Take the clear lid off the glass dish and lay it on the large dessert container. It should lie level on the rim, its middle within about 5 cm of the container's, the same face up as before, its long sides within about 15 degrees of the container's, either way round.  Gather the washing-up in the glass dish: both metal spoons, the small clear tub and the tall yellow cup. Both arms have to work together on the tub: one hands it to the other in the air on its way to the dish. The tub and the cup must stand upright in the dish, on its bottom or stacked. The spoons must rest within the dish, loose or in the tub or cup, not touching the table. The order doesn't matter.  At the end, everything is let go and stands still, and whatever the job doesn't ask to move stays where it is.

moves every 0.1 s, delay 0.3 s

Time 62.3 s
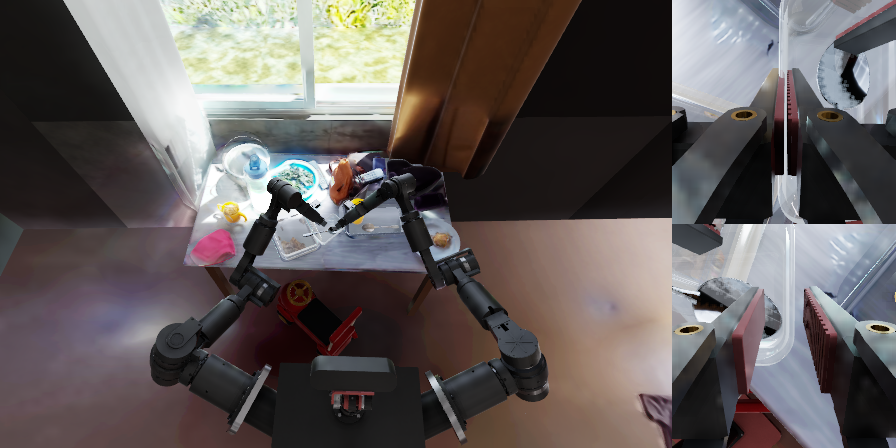C558 R508802433461590521572515568024e587756357 L492800434540590520567486427001e429767359

R500500500500500500495
R500500500500500500495
R500500500500500500495
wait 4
L500500499500500500518
L500500500501500500518
L500500500500499500515
L500500499500499500505
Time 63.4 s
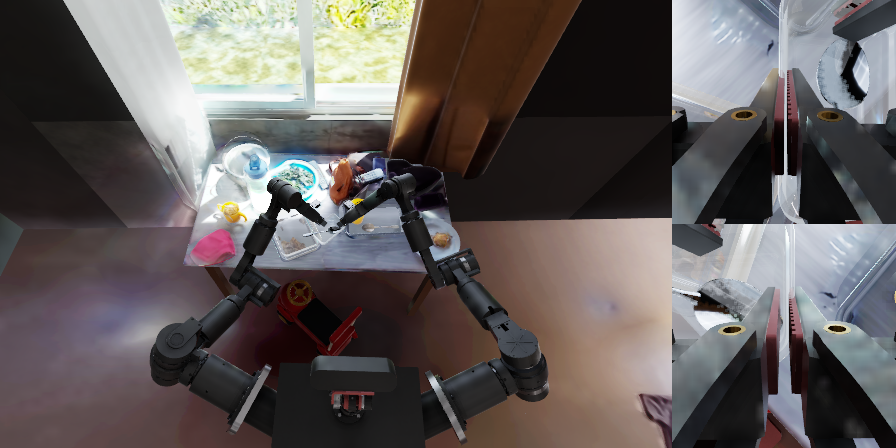C558 R508801433461590521572515568005e587756357 L492800434540590520567486427002e429767359

hold
hold
hold
hold
hold
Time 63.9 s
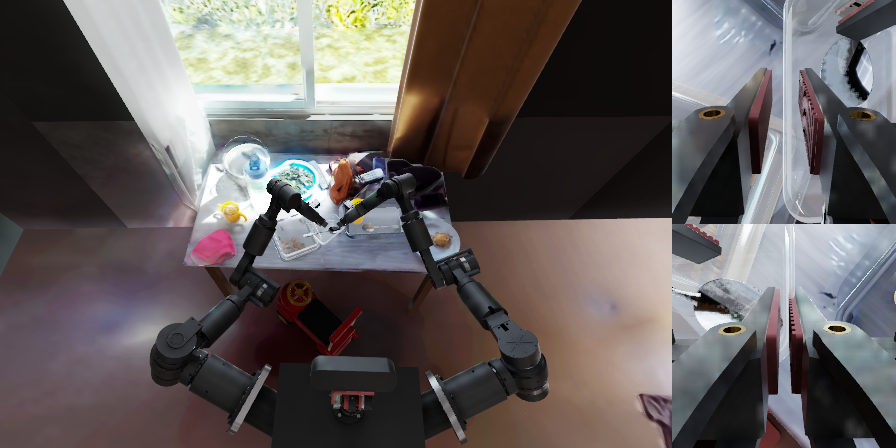C558 R508801433461590521572515568005e587756357 L492800434539590520568487428016e429766360

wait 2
L496484499e500492505
L487450495e500476515
L480426490e500464521
L481437491e500469517
L492469497e500485508
L498493500
hold
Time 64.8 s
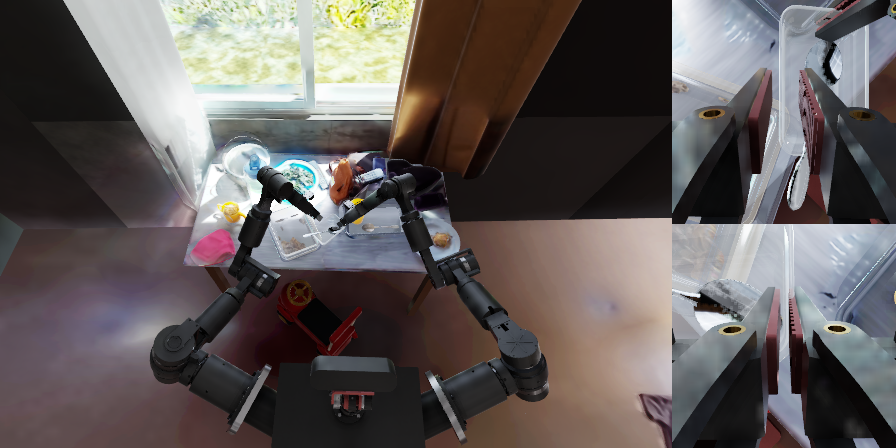C558 R508801433461590521572515568005e587756357 L485777431539590521568487428016e429759364

hold
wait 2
R537500531499512499496e513497507
R625497591499540498496e544493519
R604497573500532499496e537495515
R632490572502537499496e546493514
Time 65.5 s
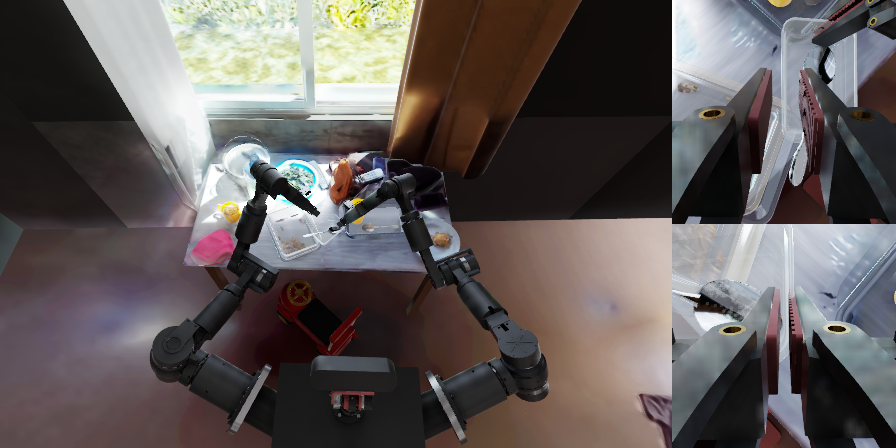C558 R512801437463590523576516563005e591755359 L485775431539590521568487428016e429755366

R594492548501528500496e532494509
R585490536502521498496e528493507
R545494517501512500496e515496504
R519497507501504500496
hold
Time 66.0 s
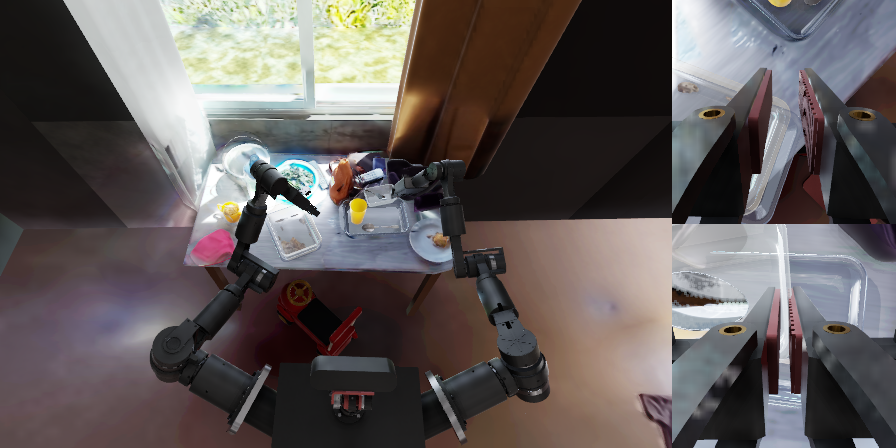C558 R569798468483590540598514510004e607753364 L485775431539590521568487428016e429755366

hold
hold
hold
R499524499499502500496e499512495
R497577493499508500496e498542480
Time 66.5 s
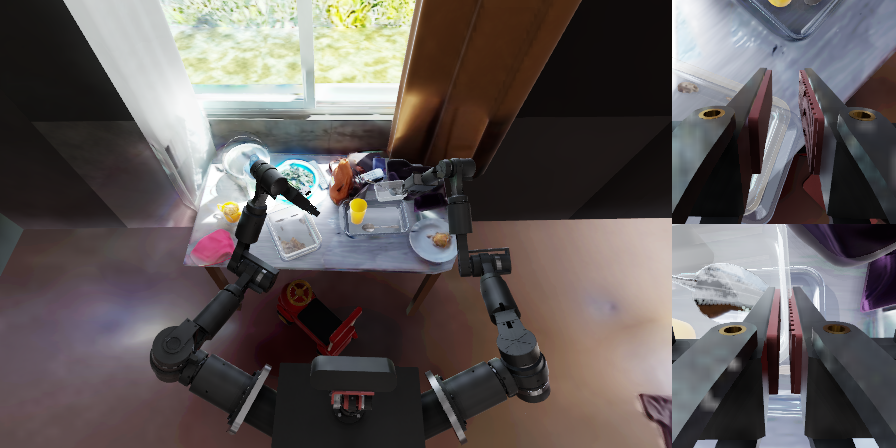C558 R576797471486590542599514505004e610756362 L485775431539590521568487428016e429755366

R496615481498511501496e499563465
R497599476498508501496e500553467
R499548484498503501496e500525482
R499510496
hold
hold
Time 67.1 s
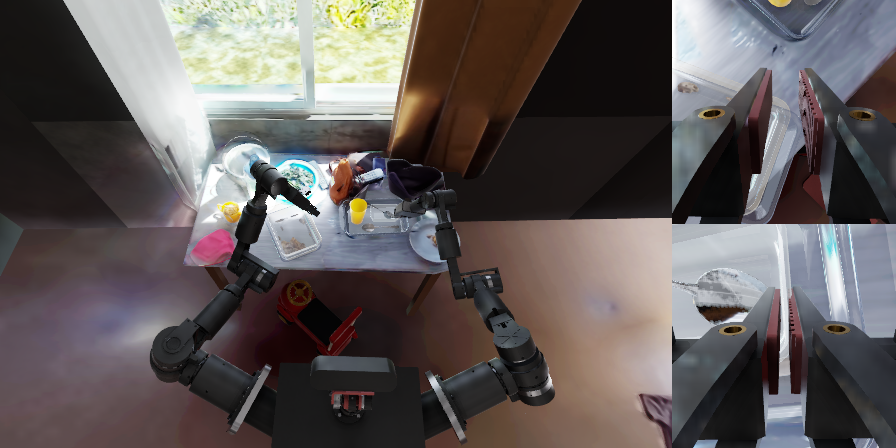C558 R574835464489590541598516492004e609772353 L485775431539590521568487428016e429755366

hold
R500500500500500500514
R500500500500500500514
R500500500500500500512
hold
hold
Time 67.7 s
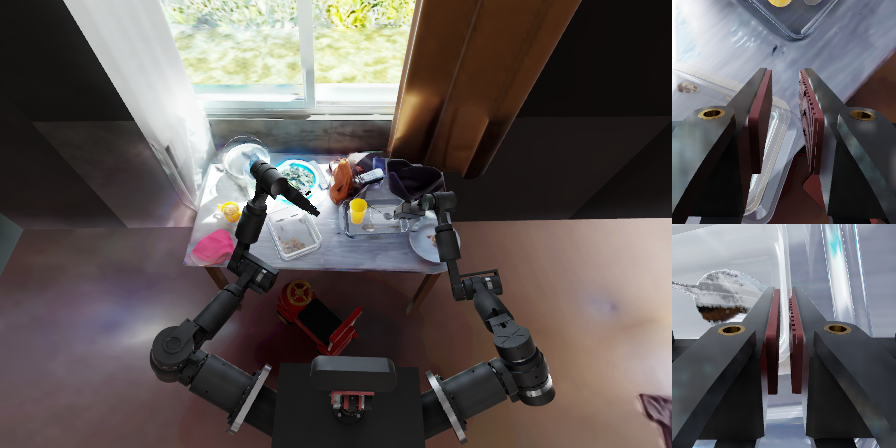C558 R574835464489590541598516492014e609773353 L485775431539590521568487428016e429755366

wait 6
R501492499e501499501
R502471495e503496504
R503449490e505492506
R505439485e506490508
R506444482e506491507
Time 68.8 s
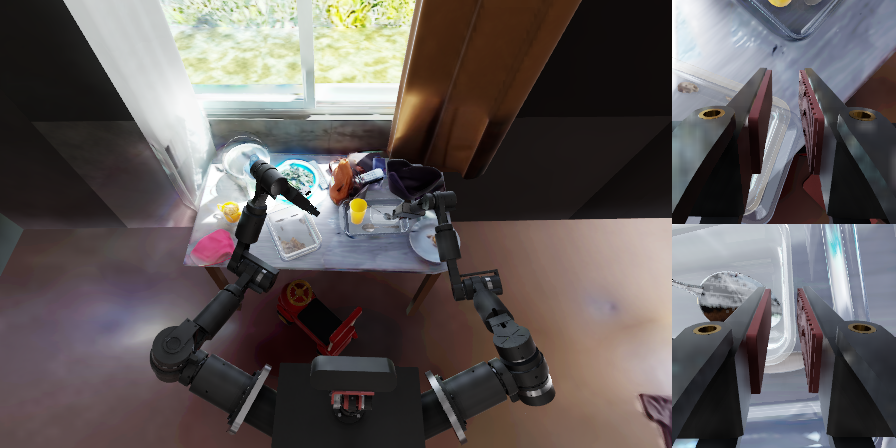C558 R574830463489591541598516492016e609772353 L485775431539590521568487428016e429755366

R505463488e504493505
R502485496e502497502
R500497499
hold
hold
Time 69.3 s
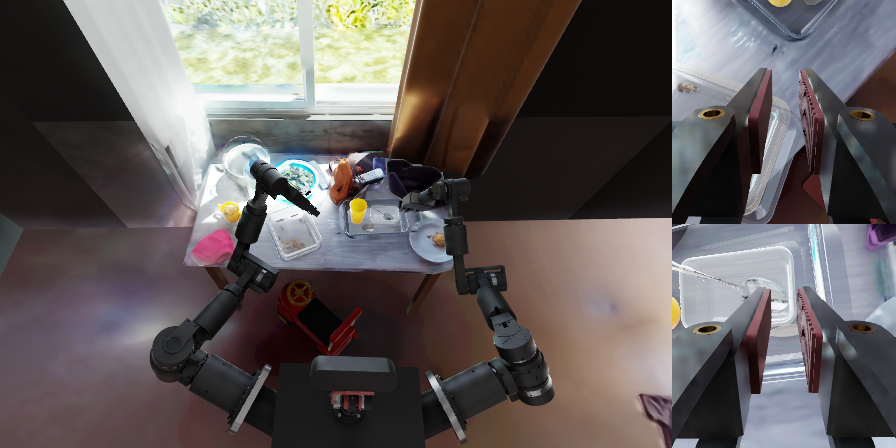C558 R576808457489590542598516492016e611768356 L485775431539590521568487428016e429755366

hold
hold
hold
hold
hold
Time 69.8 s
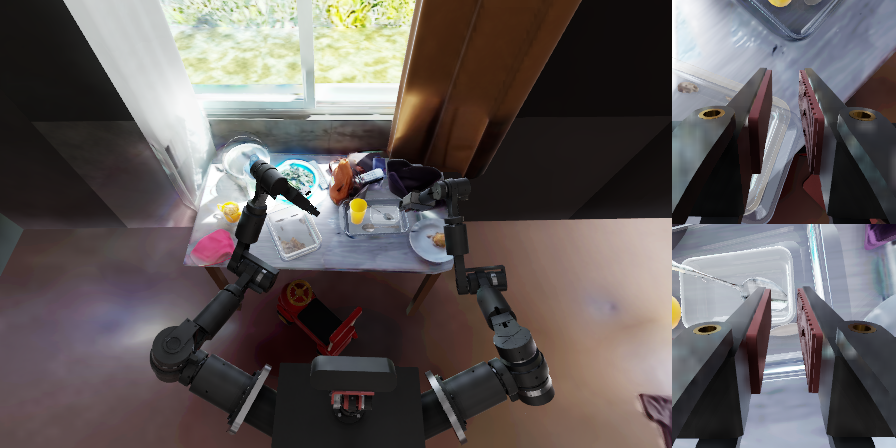C558 R576808457489590542598516492016e611768356 L485775431539590521568487428016e429755366

hold
hold
hold
hold
hold
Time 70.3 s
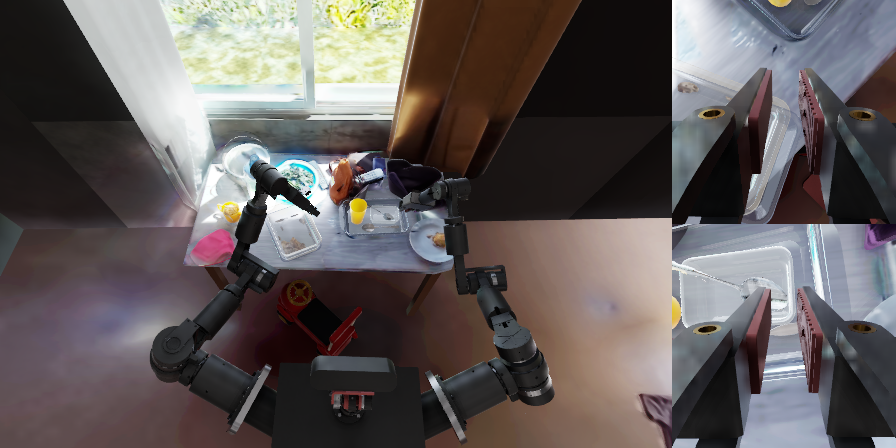C558 R576808457489590542598516492016e611768356 L485775431539590521568487428017e429755366

hold
hold
hold
hold
hold
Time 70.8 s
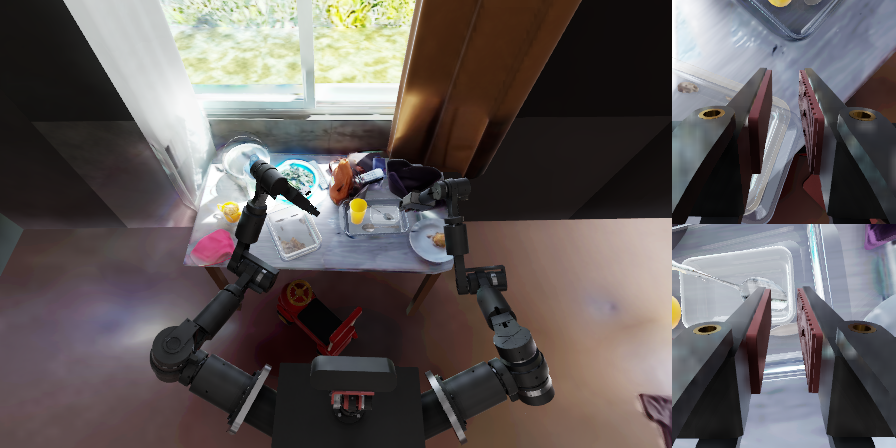C558 R576808457489590542598516492016e611768356 L485775431539590521568487428017e429755366

done
